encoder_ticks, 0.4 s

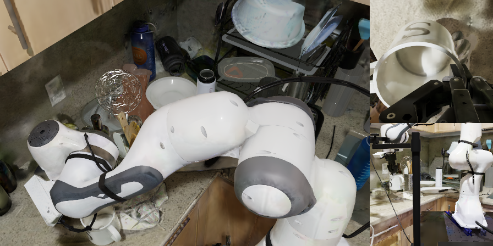R joints 15 7 54 -123 -13 123 128, 218 489 337, 7 -8 -99, 79 61 1, 6. Camera -274 239 1206, 68 -1 -73, -2 -100 0
2222,2126,2662,651,1895,3447,3508,6

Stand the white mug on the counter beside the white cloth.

2331,2309,2605,738,1750,3457,3658,0
